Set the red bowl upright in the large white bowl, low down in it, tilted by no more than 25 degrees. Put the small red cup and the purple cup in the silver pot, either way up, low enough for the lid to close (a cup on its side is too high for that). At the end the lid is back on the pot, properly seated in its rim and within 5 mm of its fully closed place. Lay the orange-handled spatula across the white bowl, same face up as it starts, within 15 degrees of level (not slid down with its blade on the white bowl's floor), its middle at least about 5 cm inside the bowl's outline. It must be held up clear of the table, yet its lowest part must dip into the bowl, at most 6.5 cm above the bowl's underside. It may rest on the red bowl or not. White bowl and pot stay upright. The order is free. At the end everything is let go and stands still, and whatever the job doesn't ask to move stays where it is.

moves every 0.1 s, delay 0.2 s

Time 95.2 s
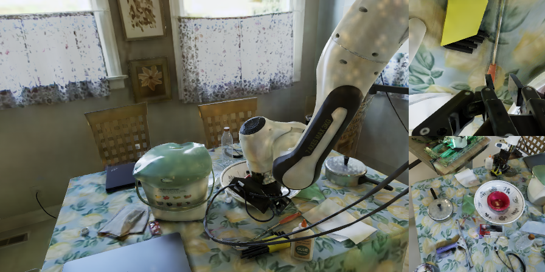C521 R547633422526593524444495583025e592489351

R492511504504506495500
R493509506504504496500
R495507508503503498500
R497507509503503498500
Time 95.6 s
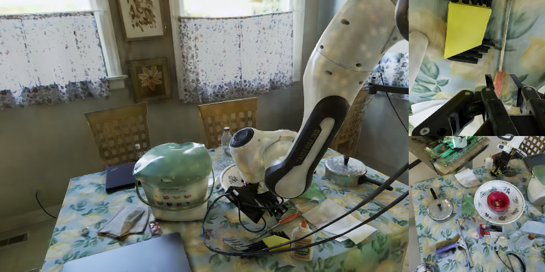C521 R547638420533591524449496586025e586492352

R497508509503502498500
R497509509503502499500
R497509509503502499500
R496506510503501500500
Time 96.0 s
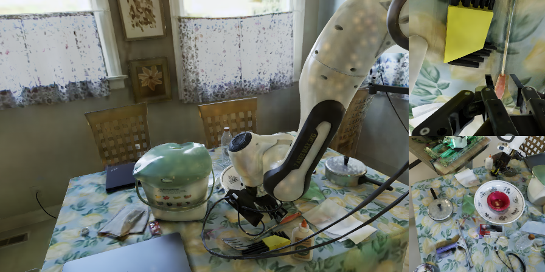C521 R547640420535591523450497587025e584493353

R494504510503501500500
R493502511503501501500
R493501511504501501500
R493501511504501501500
